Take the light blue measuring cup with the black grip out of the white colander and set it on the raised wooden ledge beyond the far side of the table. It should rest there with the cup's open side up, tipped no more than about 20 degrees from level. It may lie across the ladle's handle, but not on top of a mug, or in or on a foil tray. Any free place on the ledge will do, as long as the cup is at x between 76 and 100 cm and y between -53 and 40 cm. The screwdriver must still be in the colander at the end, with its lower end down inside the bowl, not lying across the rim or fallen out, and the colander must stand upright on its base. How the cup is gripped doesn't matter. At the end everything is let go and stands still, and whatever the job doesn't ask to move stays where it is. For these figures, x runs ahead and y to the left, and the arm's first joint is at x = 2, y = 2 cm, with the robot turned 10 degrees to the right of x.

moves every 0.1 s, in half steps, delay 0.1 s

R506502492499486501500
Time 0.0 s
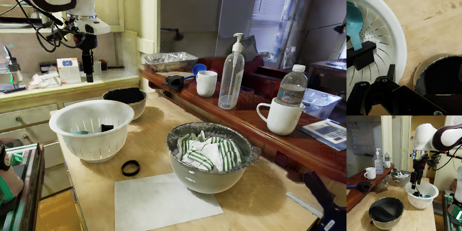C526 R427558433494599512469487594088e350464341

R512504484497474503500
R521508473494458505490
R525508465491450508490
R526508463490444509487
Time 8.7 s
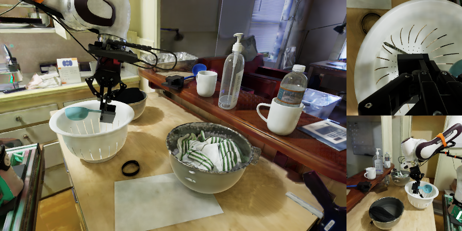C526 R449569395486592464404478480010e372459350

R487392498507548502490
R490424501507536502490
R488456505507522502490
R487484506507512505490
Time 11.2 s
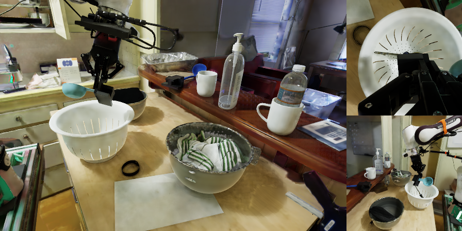C526 R446553395477593472403478504010e368460346

R516496560509524495490
R525496576510528493490
R532498590510534493490
R532500587507530493490
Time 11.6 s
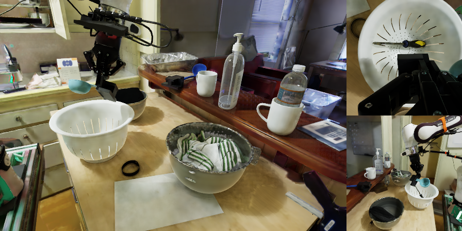C526 R447552404477595481404480518010e369459347

R533500594507532493490
R534502601510536493490
R533502591509532495490
R536502594510534493490
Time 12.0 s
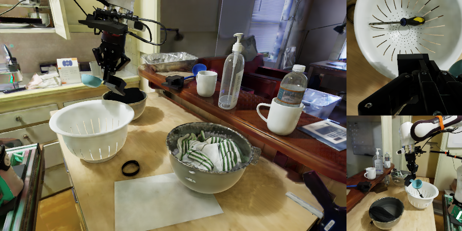C526 R450552416478597490407482533010e372459350

R537500598510536493490
R533500591509532495490
R533500594507534493490
R536502600509538492490
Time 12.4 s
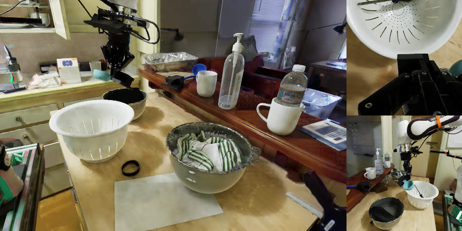C526 R452551426480598498413483546010e375459353

R533504591509534492490
R536504594509534492490
R540504599509536492490
R536504588507532493490
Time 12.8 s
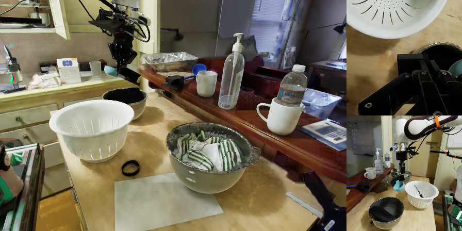C526 R455550438485599506422485560010e377459356

R539504594509534492490
R543504599509536492490
R539504589507532493490
R541504594507534493490
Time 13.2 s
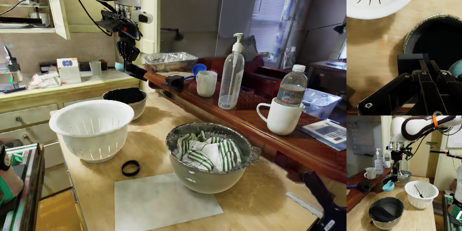C526 R460549451492599513434485574010e380459360

R545506599508536491490
R545506589506532492490
R547508589503534489490
R554508591502536487490
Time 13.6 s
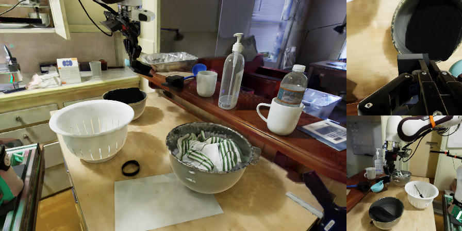C526 R463548462499598518448484584010e384460364

R552508582502532487490
R555508588502532487490
R559508590501536486490
R556510581501532486490
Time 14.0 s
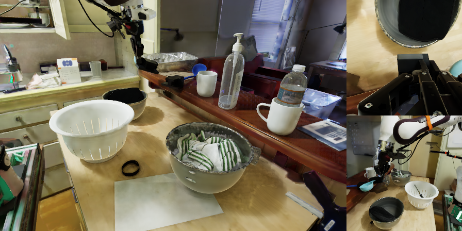C526 R469547473509598519464485592010e388461369

R557510588501532486490
R561510593501534486490
R558510583501530489490
R562512590502532487490
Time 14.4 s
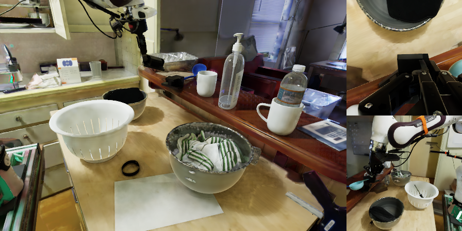C526 R473547482517597518477486596010e393463374

R567512593501536486490
R562512584499532487490
R563514588499532487490
R566514586496536487490
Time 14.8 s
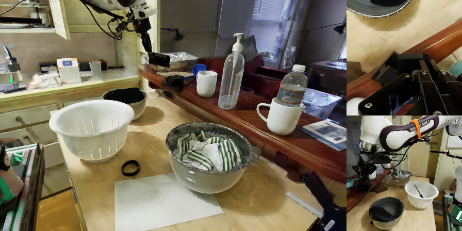C526 R480546495528595516495485599010e399468383

R562514576496532487490
R565516579496534487490
R569520583496538487490
R563522573495534488490
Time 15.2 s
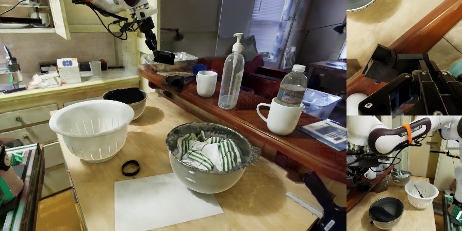C526 R486545505536593511512484598010e404475393

R563544570495534488490
R563566567494536487490
R560572559494534487490
R554586551492528488490
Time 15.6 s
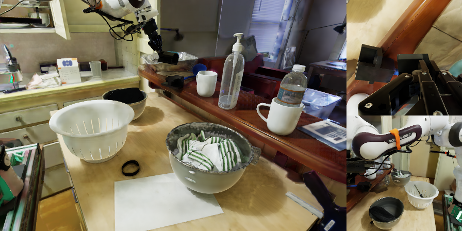C526 R491549513542591503528484595010e407485404

R546588539493524490490
R541584528492520491490
R537574518493518493490
R533562513493514493490
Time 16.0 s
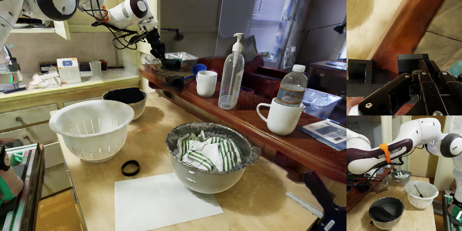C526 R495560518545589497538484591010e409495413

R529548509495510494490
R524542503493506495490
R521540497493504495490
R519540494495502497490
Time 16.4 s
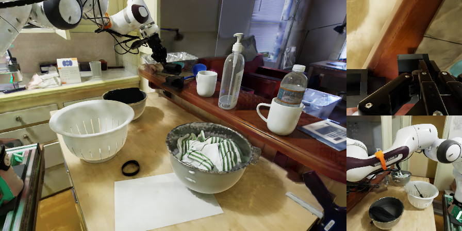C526 R496563520546589496541483590010e410500416

R519542494493502498490
R517544495495502497490
R517546495495500497490
R517542495
